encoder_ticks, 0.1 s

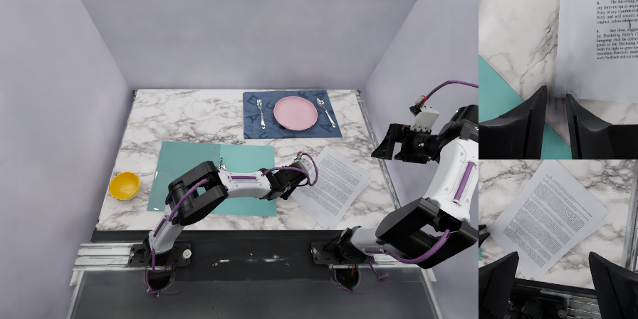R joints -40 78 80 -68 -32 -30, 258 -423 236, 60 18 -78, 1 -98 -22, 81. L joints -66 122 80 -11 -14 -16, 238 -137 18, 46 -42 -78, -70 -71 -3, 21. Camera -108 44 852, 49 -1 -87, -1 -100 0
1589,2937,2957,1276,1686,1708,81,1301,3440,2959,1925,1885,1872,21

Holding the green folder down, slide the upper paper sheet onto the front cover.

1589,2937,2957,1276,1686,1708,82,1300,3442,2984,1945,1877,1867,22
